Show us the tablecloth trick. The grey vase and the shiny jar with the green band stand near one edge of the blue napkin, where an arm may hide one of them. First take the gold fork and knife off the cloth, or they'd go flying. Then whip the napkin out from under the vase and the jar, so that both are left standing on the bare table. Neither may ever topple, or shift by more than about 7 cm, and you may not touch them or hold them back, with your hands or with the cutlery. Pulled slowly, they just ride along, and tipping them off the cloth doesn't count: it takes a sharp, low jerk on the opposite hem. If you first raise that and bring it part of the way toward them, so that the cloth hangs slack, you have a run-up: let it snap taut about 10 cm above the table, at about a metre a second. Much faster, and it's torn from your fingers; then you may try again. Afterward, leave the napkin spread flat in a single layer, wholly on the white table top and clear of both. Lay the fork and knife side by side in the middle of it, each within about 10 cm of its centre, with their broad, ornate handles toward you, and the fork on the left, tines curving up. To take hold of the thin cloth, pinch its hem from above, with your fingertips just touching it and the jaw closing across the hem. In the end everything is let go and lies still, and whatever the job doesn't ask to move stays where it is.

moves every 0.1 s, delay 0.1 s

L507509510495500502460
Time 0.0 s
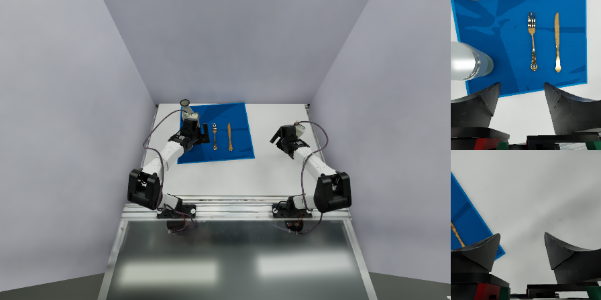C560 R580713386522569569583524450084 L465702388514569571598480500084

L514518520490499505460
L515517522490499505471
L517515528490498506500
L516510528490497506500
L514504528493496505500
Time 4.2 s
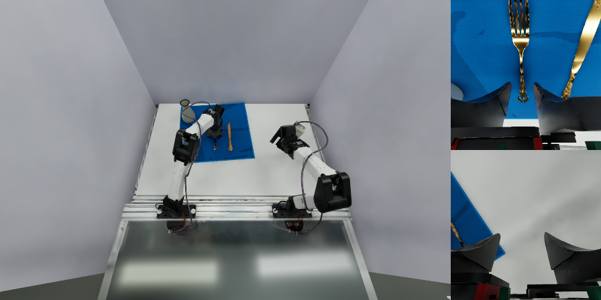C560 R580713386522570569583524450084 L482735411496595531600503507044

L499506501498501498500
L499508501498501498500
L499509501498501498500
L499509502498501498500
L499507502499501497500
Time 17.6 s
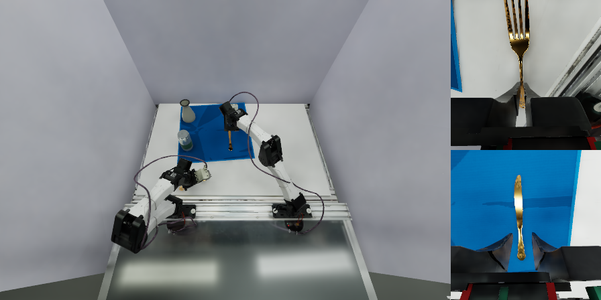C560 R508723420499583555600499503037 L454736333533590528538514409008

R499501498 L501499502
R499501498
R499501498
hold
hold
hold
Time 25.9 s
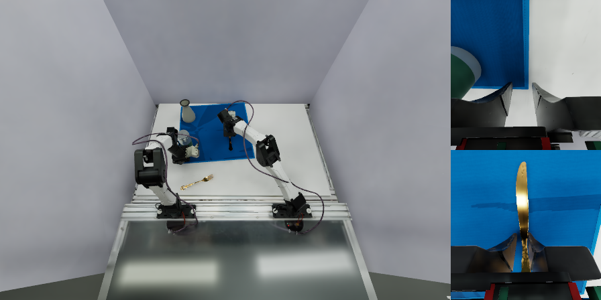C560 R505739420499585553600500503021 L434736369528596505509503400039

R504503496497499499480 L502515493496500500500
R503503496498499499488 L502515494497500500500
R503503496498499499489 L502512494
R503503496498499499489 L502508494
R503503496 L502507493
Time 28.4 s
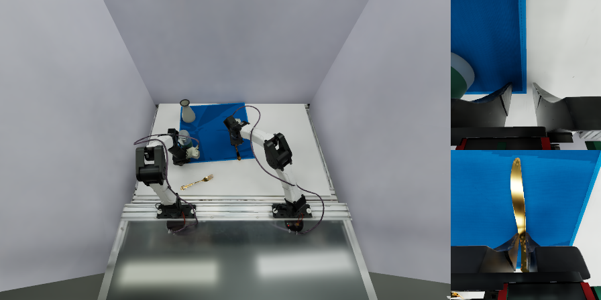C560 R516739400498591542599496513013 L434740368528596502508500400039

R504448499522484510490 L500501499
R507447497522483510490 L500502501
R505447500523483511490 L500503501
R503447503523484511490 L500504501
R504447503524483511490 L500504502
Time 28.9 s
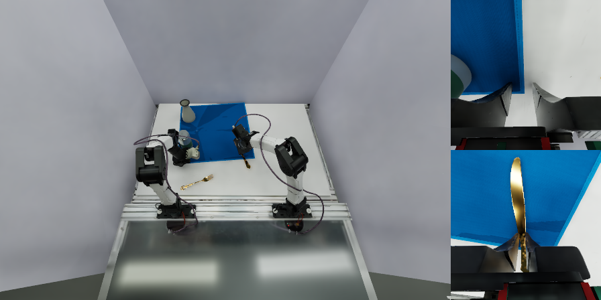C560 R525739384488591540594497535013 L434740367528596501508499400039

R503448503524483511490 L500504502
R506451501523484510490 L500504502
R511456496521484508490 L500504502
R509456498521483509490 L500503502
R507456501522484510490 L500503502
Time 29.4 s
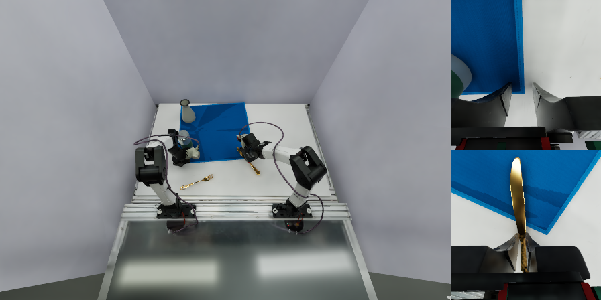C560 R534737371477589540584498554013 L434740367528596501508499400039

R506455500522483510490 L500503502
R506457499523483510490 L500503501
R506460499522483509490 L500503500
R507461497521483509490 L500503500
R508463496521482509490 L500503500
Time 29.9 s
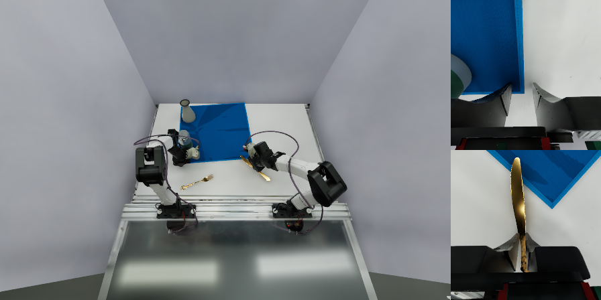C560 R542735358465586538571497571013 L434740367528596502509499400039

R508465495520483508490 L500503500
R510468490519482507490 L500503500
R511470488518482506490 L500503500
R512473488517482506490 L500503500
R511479490514485505490 L500503500
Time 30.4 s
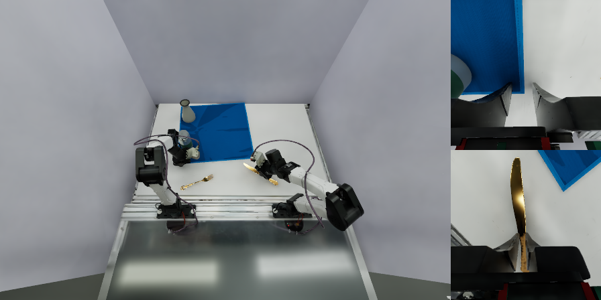C560 R550732346454581536554494584013 L434740367528596502509499400039

R507484494512487504490 L500503500
R505487497510489503490 L500503500
R501486503510492503490 L500503500
R499486509510496503490 L500503500
R496487513510498503490 L500503500
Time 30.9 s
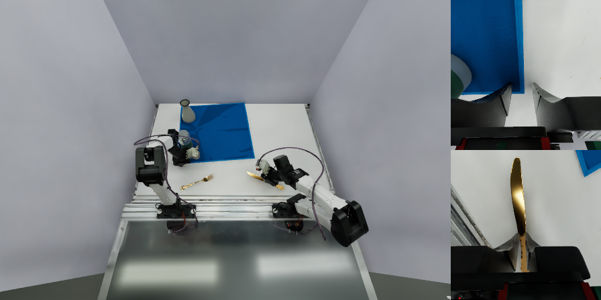C560 R555734337449582528542495591013 L434740367528596502509499400039

R496489515510499503490 L500503500
R495489517510500503490 L500503500
R495490517509500503490 L500503500
R495491517509501503490 L500503500
R495491518509501504490 L500503500
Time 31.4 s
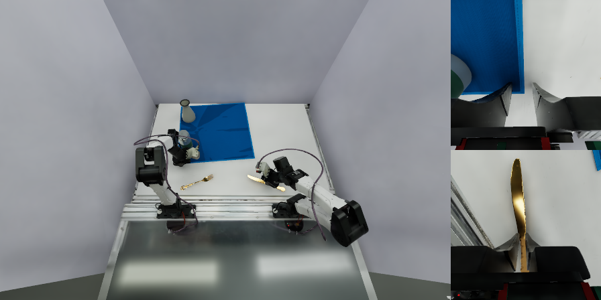C560 R557737335451584524540497592013 L434740367528596502509499400039

R494488520510501504490 L500503500
R492485522511501505490 L500503500
R491483524512501505490 L500503500
R491481525513501506490 L500503500
R491481525513501506490 L500503500
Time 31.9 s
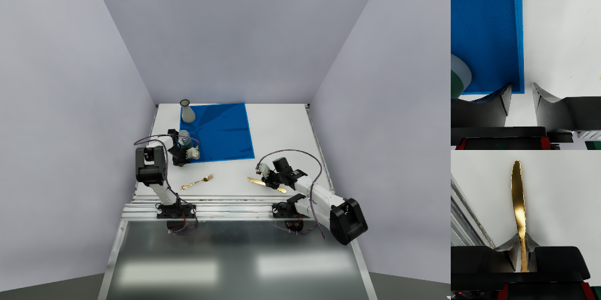C560 R558739333452585522540499592013 L434740367528596502509499400039

R491481525513501506490 L500503500
R491482524513501505490 L500503500
R491483521511500505490 L500503500
R493487516508500503490 L500503500
R496491511505500502490 L500503500
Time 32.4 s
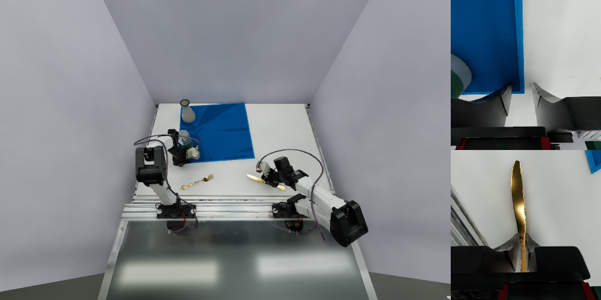C560 R556737337449581528540494591013 L434740367528596502509499400039

R497493507503501501490 L500503500
R498494505 L500503500
R499495504 L500503500
R501498502 L500503500
L500503500
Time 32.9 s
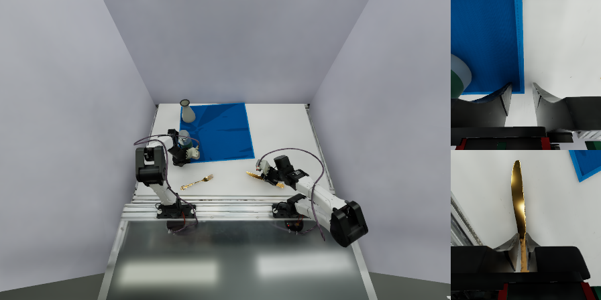C560 R555734339448579531540491591013 L434740367528596502509499400039

R501501499 L500503500
R501501499 L500503500
R502501499 L500503500
R502501499 L500503500
R502501499 L500503500
R501501499 L500503500
R501502499 L500503500
R501502498 L500503500
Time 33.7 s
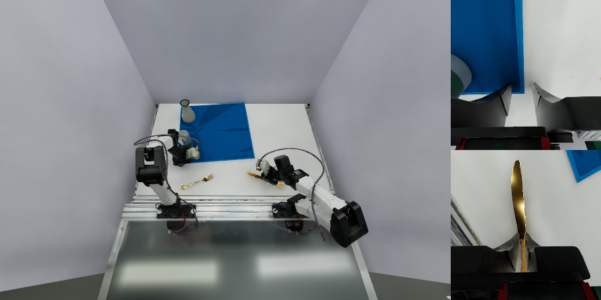C560 R555734340448579532541491591013 L434740367528596502509499400039

R501502498 L500503500
R501509498494500497490 L500502500500500500492
R501516498489500494490 L500500500500500500492
R501517498487499494490 L500500500500500500482
R501515499489499495490 L500500500500501500487
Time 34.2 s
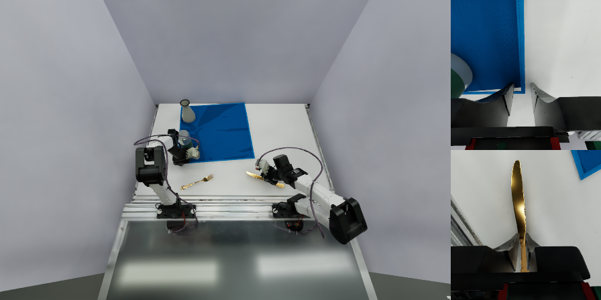C560 R555736339450582527541495591013 L434740368528596502509500400031

R500507499495499498490 L500500500500501500485
L499500501500501500493
L499500501500501500495
hold
hold
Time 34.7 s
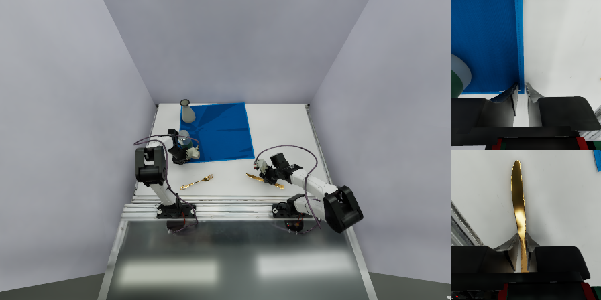C560 R556739339453586521541500591013 L434740367528596502509499400015

hold
R499500499499499500519 L500500502500501500494
R499500499500499500519 L500500502500501500494
R499500499500499500517
R500501498
R501501498
R501501499
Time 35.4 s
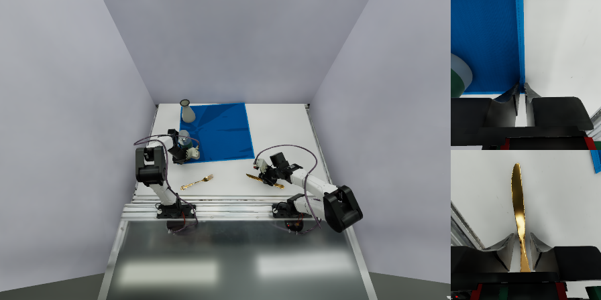C560 R555739339453586522541499591030 L434740368528596502509500400010

R501501498
R500501498 L500500500500500500490
R500501498 L500500500500500500490
R500501498 L500500500500500500492
R500501498 L500500500500500500492
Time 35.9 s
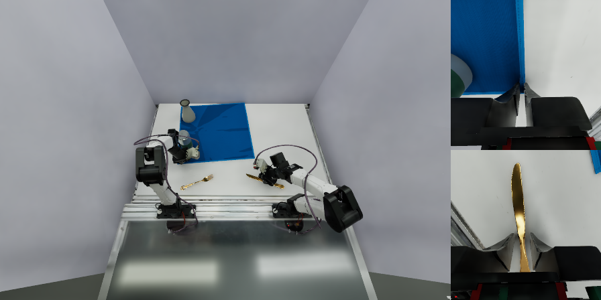C560 R555739339453586522541499591030 L434740368528596502508499400008

R501501498 L500500500500500500492
R500497499502500502500
R500493499505500503500
R500478499512500506500
R500467498517500508500
R500467507516504508510
R499473516512507507510
R498492528503511504507
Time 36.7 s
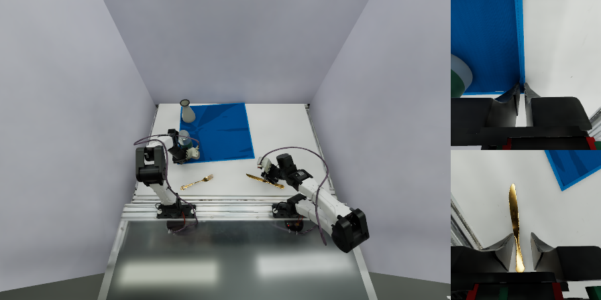C560 R554727342445574539542484589036 L434740367528596502508499400008

R495499540500515503500
R492496553502518504500
R491490547505515504500
R491485551508516505500
R491484555508517505500
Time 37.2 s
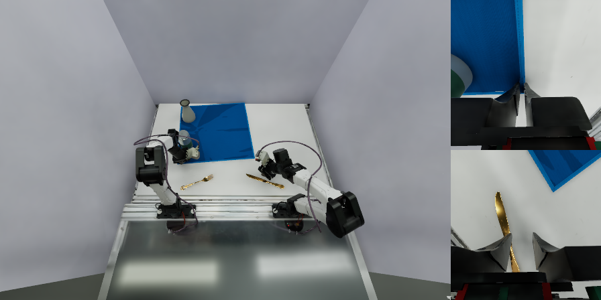C560 R553730351449576540553490584040 L434740368528596502508499400008

R492488561506519504500
R495490549505516503500
R495489549506516503500
R494489551506517503500
R493491559505519503500
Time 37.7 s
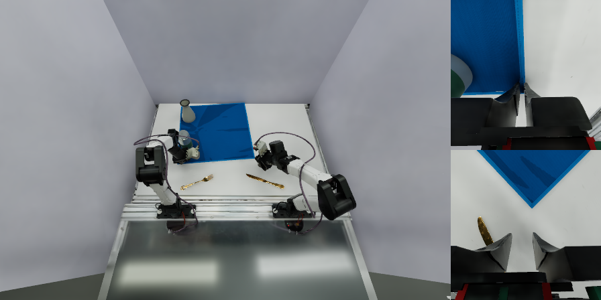C560 R550729365454575548565491576040 L434740368528596502508499400009

R496492548505516503500
R497491547505517503500
R497490549505518503500
R494491558504520503500
R496493547505516502500
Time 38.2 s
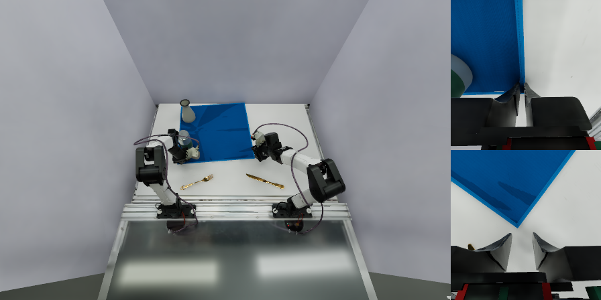C560 R547729380460575553575494565040 L434740368528596502508499400008

R498494546504517502500
R499494546504518502500
R496493556504520503500
R499494544503517502500
R501496542503517502500
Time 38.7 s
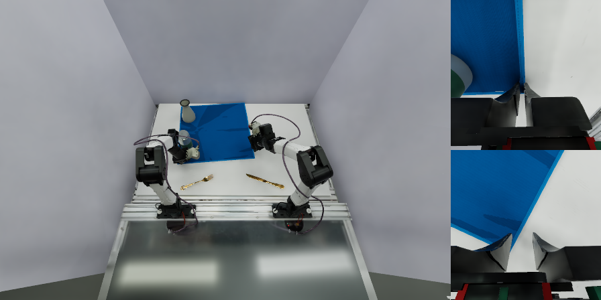C560 R543729395467574559585495553040 L434740368528596502508499400008

R501496544502518502500
R499496553502520502500
R502498540501517501500
R503500537500517500500
R504501537499518500500
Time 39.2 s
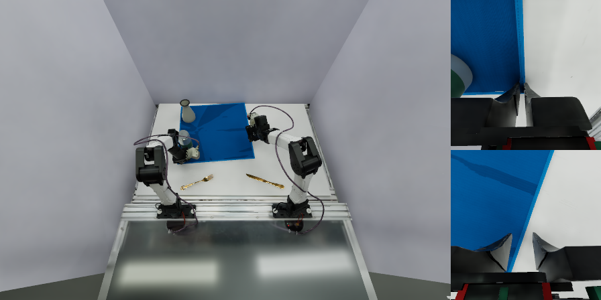C560 R540729410474572564592498540040 L434740368528596502508499400008

R501500546500520501500
R503501537500517500500
R506503529500516500500
R507502524499515499500
R506500526500514499500
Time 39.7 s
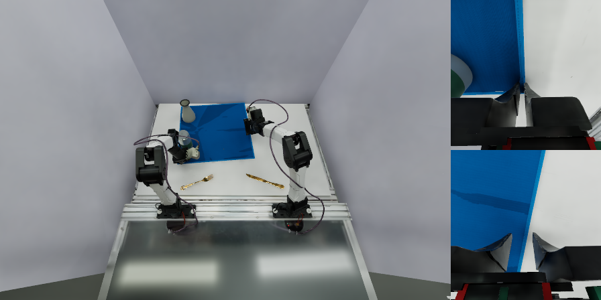C560 R538729423481573566596501527040 L434740368528596502508499400008

R506500524501513499500
R508502519500512499500
R508502516500511499500
R508501516501510499500
R508500516501509498500
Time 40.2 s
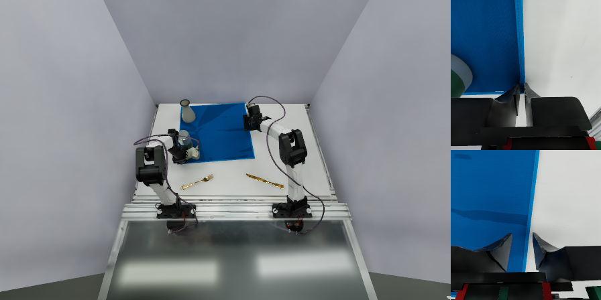C560 R537730429486574566598502518040 L434740368528596502508499400008

R508500515501509498500
R507500516501509498500
R508500512502508498500
R509501509502507498500
R509501506502506498500
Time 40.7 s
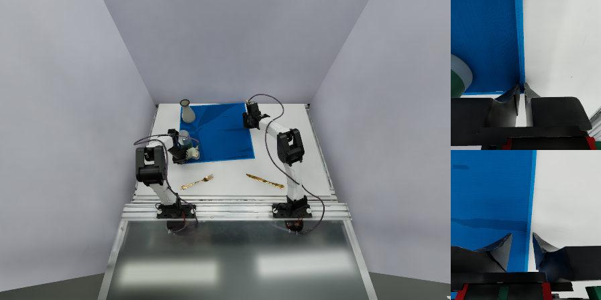C560 R537730433488574566599503515040 L434740368528596502508499400008

R509501506502506498500
R509501506502506498500
R509501506502506498500
R508501506502505498500
R505501505501503499500
R502500504
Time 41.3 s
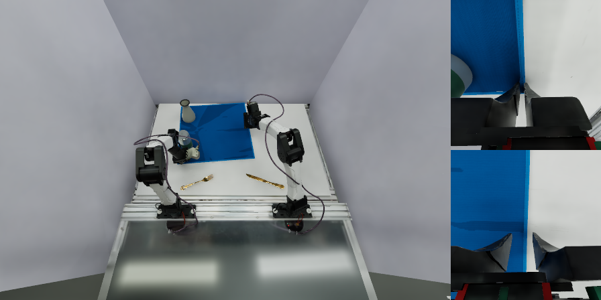C560 R539730433493574567600500510040 L434740368528596502508499400008

R499498503
R498496503
R497495502
R498496502
R498498501
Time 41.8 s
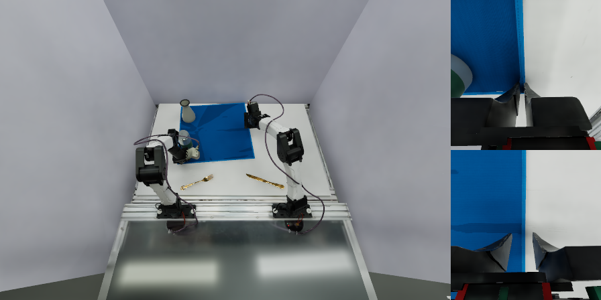C560 R539730434494574567600500509040 L434740368528596502508499400008

R498498500
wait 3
R500508500
R501515500499500500500
R501520500
R502526497497500499500
R502525496496500499500
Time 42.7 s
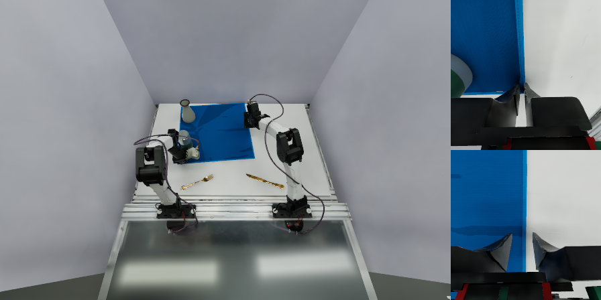C560 R539731436493572569600501509040 L434740368528596502508499400008

R503524494496500498500
R503522494496500499500
R503520495497500499500
R503520495497500499500
R503522494496500499500
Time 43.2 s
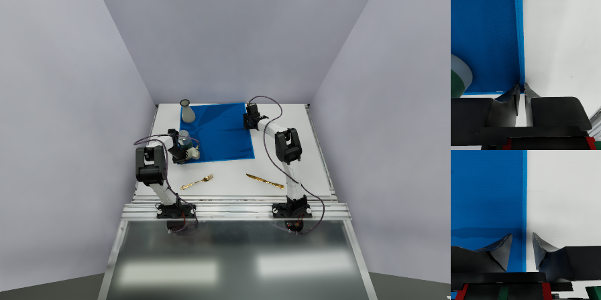C560 R539735436494573568600500509040 L434740368528596502508499400008

R503522493496500498500
R504520493496500498500
R503517493497500499500
R503513494497500499500
R503513494497500499500
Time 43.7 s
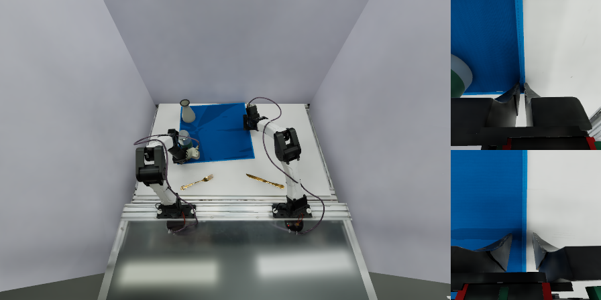C560 R539737436494574567600500509040 L434740368528596502508499400008

R503513493497500499500
R503513493497500499500
R503513493497499499500
R503511494497500499500
R503508495
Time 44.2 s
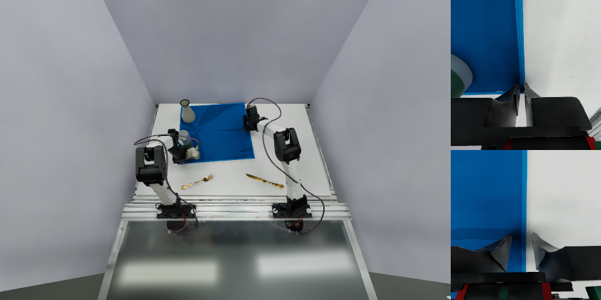C560 R539739436494574567600500509040 L434740368528596502508499400008

R502508495497499499500
R502508495497499499500
R503507495497500499500
R502507495497500499500
R502506495
R502506495
R502506495
R502506495
R502506495
R502506495
R502505495
R502505496
R502505496
R502505496
R502505496
R502505496
R502504497
R501504497
R501504497
R501504497
R501504497
R501504497
R501504497
R501504497
R501504497
R501504497
R503502497499500499492
R504501497499500499492
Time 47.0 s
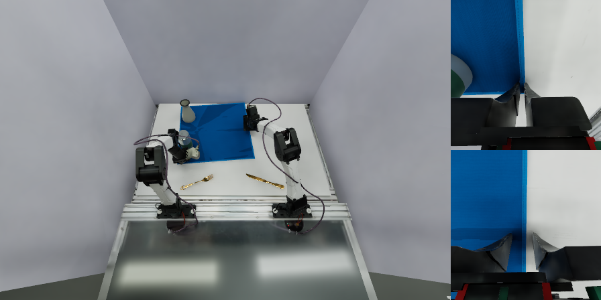C560 R539739436494574567600500509039 L434740368528596502508499400008

R504501497499500499482
R503501497499500499487
R502501497499500499491
R501501497
R501501497
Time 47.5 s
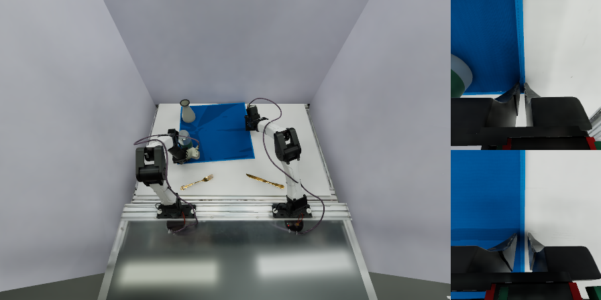C560 R540739436494574567600500509021 L434740368528596502508499400008

R501501497
R500501497499499500493
R501501497499499500493
R501501497499499500495
R500501497
R500501497
R500501497
R500501497499499500495
R500501497499499500495
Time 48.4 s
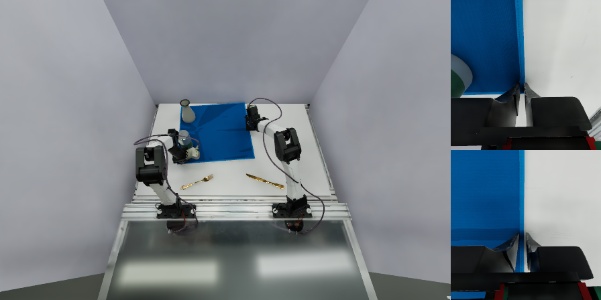C560 R540739436494574567600500508014 L434740368528596502508499400008

R499501497
R500501497
R500501497
R500501497
R500501497499500500490
R500501497499500500490
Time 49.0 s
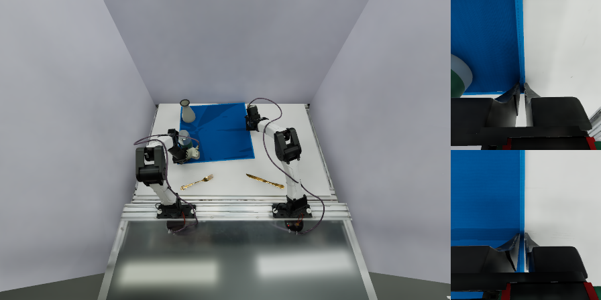C560 R540739436494574567600500509010 L434740368528596502508499400008

R500501497499500499493
R500501497499500499493
R500501497499500499493
R500501497
R500501497
R500501497
R500501497
R500501497
R500501497
R501501497
R500501497
R500501497
R500501497
R500501497
R500501497
R500501497
R494499497 L494498499
R488496497499499499493 L487496497500499500492
R482496497 L482495495
R478496498 L477496494
R475496500500498499493 L475496493500498501492
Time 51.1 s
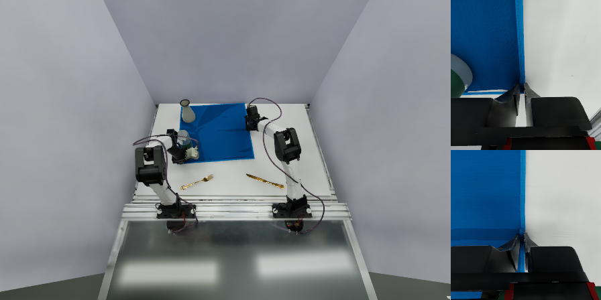C560 R539739435494576565600500508009 L433740368530595502507500400008

R474496500 L475496492499497502492
R475496502502497501493 L477496492499497503492
R476496503503497502493 L478496491498497504492
R476496504503497502493 L479496491498497504492
R475495504503497502493 L478496490498496504492
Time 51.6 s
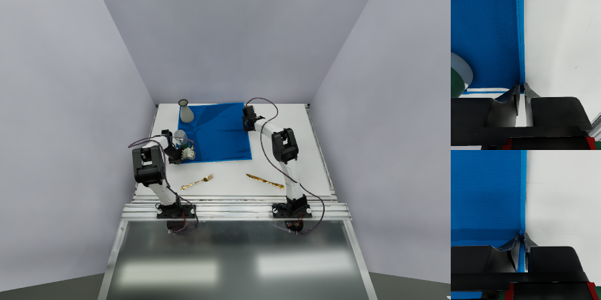C560 R536739434497577563600498508009 L429740367532595504507502400008

R474495505503497502493 L477496489497496504492
R475495505503497502493 L478496489497496504492
R479495505504497503493 L481496490497496504492
R481495506504497503493 L484496490497496504492
R483495506504497503493 L486496490497496505492
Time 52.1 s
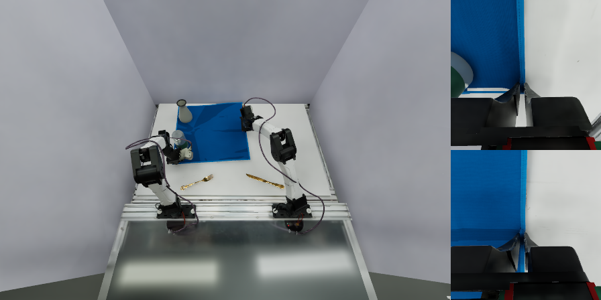C560 R533739433497578563600497508009 L426740367532595504507502400008

R483495506504497503493 L486496490497496505492
R483495506504497503493 L486496490497496505492
R484495506504497503493 L486496491497497504492
R486495506504497502493 L488496492497497504492
R491496506503498502493 L491497494497498504492
R495496506503499502493 L495497496498499503492
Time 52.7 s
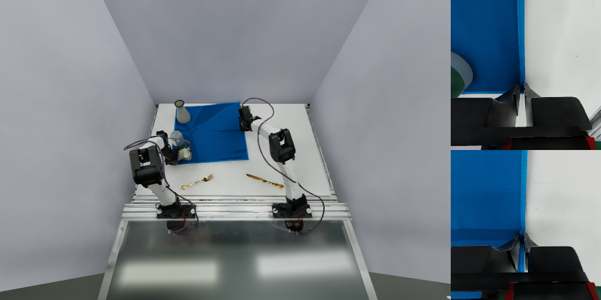C560 R530739433495577564600499510009 L424739365531595503509501400008

R500496506 L497498499
R502496506 L499498500
R502496506 L499498501
R502496506 L499499501
R502496505
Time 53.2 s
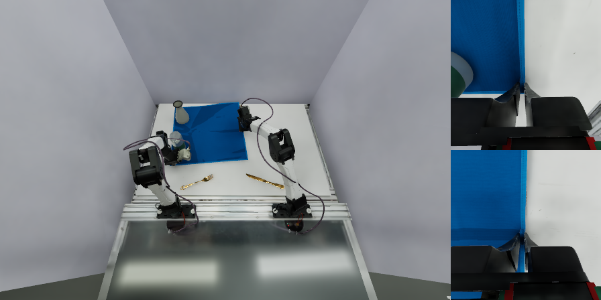C560 R528739433493577564599500511009 L423739365530596502510499400008

R503496505 L499499501
R503496505 L499499502
R503496505 L499499502
R502496504 L500499502
R502497503 L500500502
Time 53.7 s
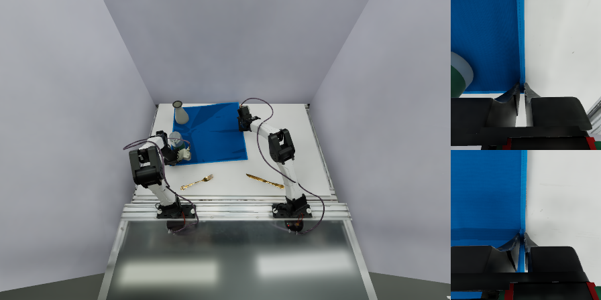C560 R528739433492576564599500511009 L423739364529596502510499401008

R502497503 L500500502
R502497503 L500500502
R502497503 L500500502
R502497502 L500500502
R502497502 L500500502
R502497502 L500500502
R502497502 L500500502
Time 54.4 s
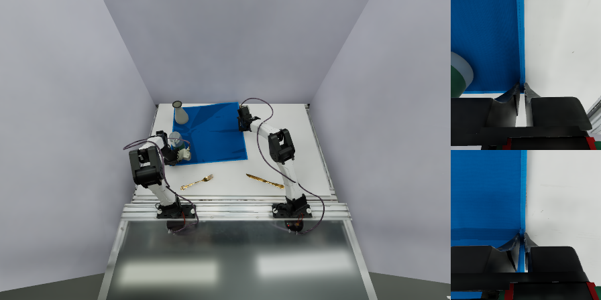C560 R527739434492576565599501512009 L423739364529596502510498401008

R502497502 L500500502
R502497502 L500500502
R502497502 L500500502
R502497502 L500500502
R502497502 L500500502501500500528
R502497502 L500500502501500500528
R502497501 L501500502501500500525
R502498501 L509500505503502496500
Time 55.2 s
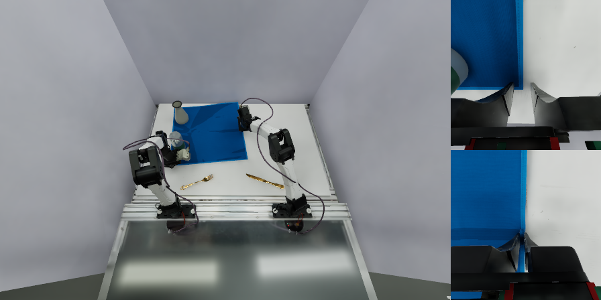C560 R527739434492576565599501512009 L421739363525597500512497401034

R502498501 L509500506503502496500
R501498501 L509500506503502496500
R501498501 L508500505503502496500
R499484500 L508495505505502497500
R495471500 L507489504506502498500
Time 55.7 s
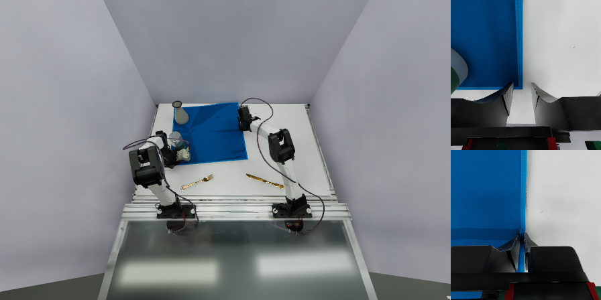C560 R527739434492576565599500512009 L421739363525597501512497401035

R490459499 L511472492505502498500
R484448499 L517459477502501497500
R479449497 L526462463497501496500
R477456497 L531473456493501495500
R475466495 L531487456490501494500
